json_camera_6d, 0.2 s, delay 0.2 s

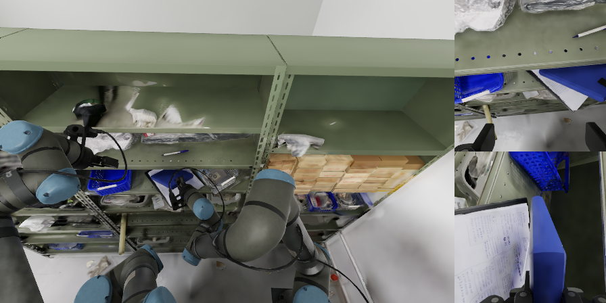R -264 164 972, -59 -23 78, -14 -92 -37, 21. L -462 52 699, 0 26 97, 100 5 -1, 88. Camera 1361, 3 -70 -72
{"right": {"position": [-0.264, 0.164, 0.972], "rotation": [-0.797, 0.331, -0.505, -0.144, -0.916, -0.375], "gripper": 0.021}, "left": {"position": [-0.462, 0.052, 0.699], "rotation": [0.054, -0.964, 0.259, 0.999, 0.053, -0.013], "gripper": 0.088}}

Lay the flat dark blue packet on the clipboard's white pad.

{"right": {"position": [-0.275, 0.181, 1.035], "rotation": [-0.843, 0.353, -0.406, -0.096, -0.841, -0.533], "gripper": 0.000}, "left": {"position": [-0.462, 0.052, 0.699], "rotation": [0.054, -0.964, 0.259, 0.999, 0.053, -0.013], "gripper": 0.088}}
